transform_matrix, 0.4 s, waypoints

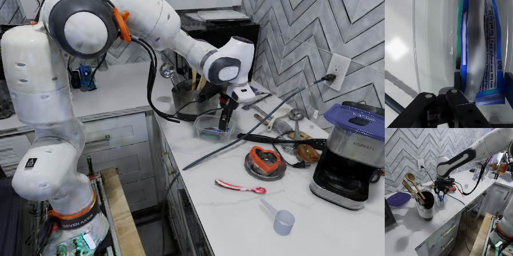R 552 55 44, -6 8 -100, 72 69 1, 45. Camera 107 -559 574, 37 73 -57, 89 -45 -1
matrix: -0.687 0.724 -0.064 0.552 0.720 0.690 0.076 0.055 0.099 0.006 -0.995 0.044; gripper: 0.045

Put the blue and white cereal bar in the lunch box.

matrix: -0.710 0.701 -0.068 0.556 0.699 0.713 0.057 0.054 0.088 -0.007 -0.996 0.040; gripper: 0.005
